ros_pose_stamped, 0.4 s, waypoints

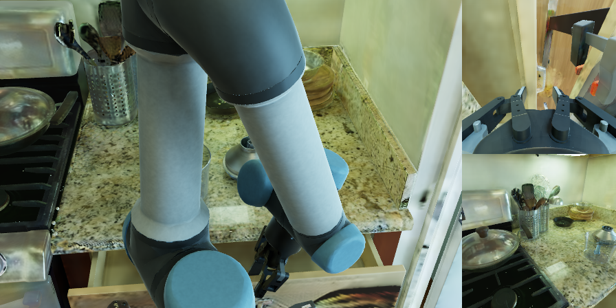R 222 -91 -32, -9 40 -91, -100 -6 8, 48. Camera -421 -6 763, 80 -4 -60, -5 -100 0
pose: {position: {x: 0.2223, y: -0.0914, z: -0.0316}, orientation: {x: -0.705, y: 0.677, z: 0.177, w: 0.115}}
gripper: {position: 0.0476}

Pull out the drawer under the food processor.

pose: {position: {x: 0.1994, y: -0.0911, z: -0.0218}, orientation: {x: -0.684, y: 0.692, z: 0.230, w: 0.022}}
gripper: {position: 0.0477}
